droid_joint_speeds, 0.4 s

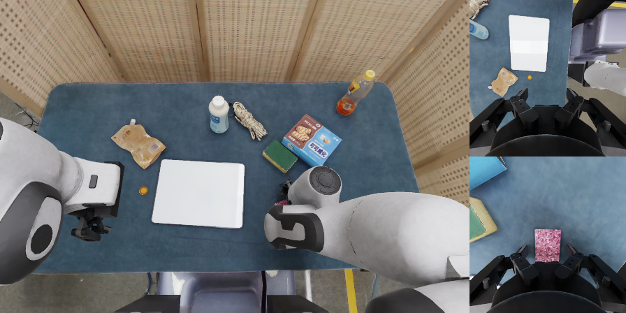R joints 5 14 -1 -158 2 172 23, 383 -223 15, 1 0 -100, -90 -43 -1, 85. L joints -1 -40 1 -154 -1 112 44, 324 247 309, -3 -2 -100, -100 -3 3, 85. Camera 230 -12 877, 36 -2 -93, 0 -100 3

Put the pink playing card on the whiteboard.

[0.00, 0.01, 0.00, 0.00, 0.00, 0.01, 0.00, 0.05, 0.00, 0.00, 0.00, 0.00, 0.00, 0.00, 0.00, 0.00]
